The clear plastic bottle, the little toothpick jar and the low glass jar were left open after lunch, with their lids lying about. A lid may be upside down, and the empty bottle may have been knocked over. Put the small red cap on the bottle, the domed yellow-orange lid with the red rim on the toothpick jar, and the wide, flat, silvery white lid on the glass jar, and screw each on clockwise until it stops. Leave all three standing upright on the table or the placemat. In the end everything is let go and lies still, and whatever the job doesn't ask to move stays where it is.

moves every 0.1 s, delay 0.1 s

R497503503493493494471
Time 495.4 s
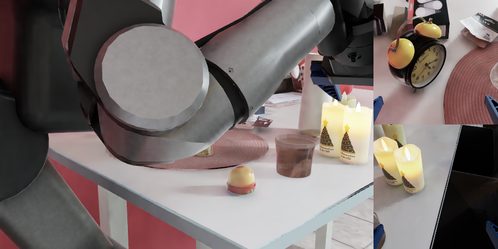C514 R573532405544559568585498447101e493517327 L468529521574556536544500410101e374513453

R494505506486486489471
R489508509478477483484
R488510512473470478500e537476474
R486511514473466479500e546469474
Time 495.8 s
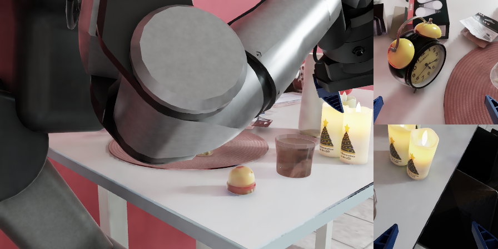C514 R570534408541567562591469473073e499513324 L468529521574556536544500410101e374513453

R484512512472464480500
R486511512474464481500
R487510514475463481500
R488511512476462483500e557459503
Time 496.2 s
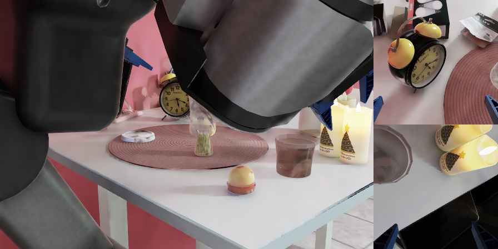C514 R564539412532579552574445538072e518501318 L468529521574556536544500410101e374513453

R487510512477460485500e558454509
R486510508477458485500
R483510507478458486500
R480509505480459488500
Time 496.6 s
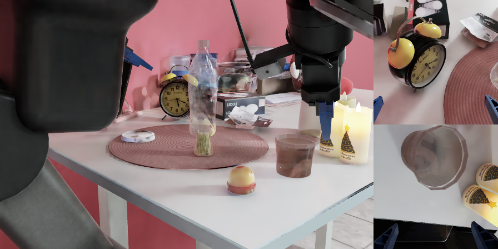C514 R557545416522590538514458590072e540486324 L468529521574556536544500410101e374513453

R477509503481458490500e530474525
R473509500483456492500e526474524
R473508496483455493500
R468508493484456495500
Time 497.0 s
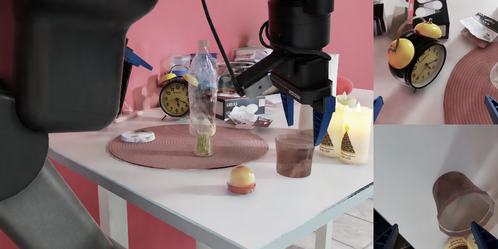C514 R546549415513596524449486585072e550479334 L468529521574556536544500410101e374513453

R464508493485456497500
R461508491486455499500e513494527
R460508491487454501500e513493529
R468506491490460501500
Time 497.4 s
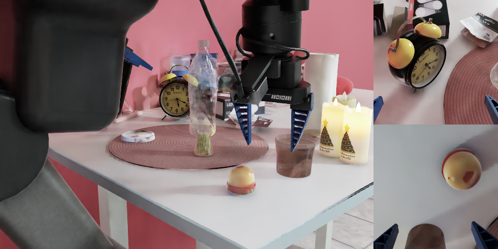C514 R532552411505599510410500543072e554479343 L468529521574556536544500410101e374513453

R472506493492466502500
R480504495495477502500
R488502497497486501500
R494501498498493501500e504491509
